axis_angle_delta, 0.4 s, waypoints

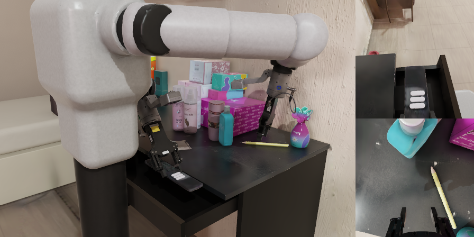R 499 -132 60, -4 17 -98, 96 27 1, 43. L 157 -83 23, -1 -62 -79, -100 3 -1, 46. Camera -311 -697 411, 60 74 -30, 78 -63 0

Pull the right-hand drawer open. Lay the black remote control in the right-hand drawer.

right position: 2.0 1.3 -0.2; rotation: -0.95 -0.21 0.24 2.3; gripper: 4.4
left position: -1.5 -0.3 -5.1; rotation: -0.06 0.79 -0.61 0.8; gripper: 0.2
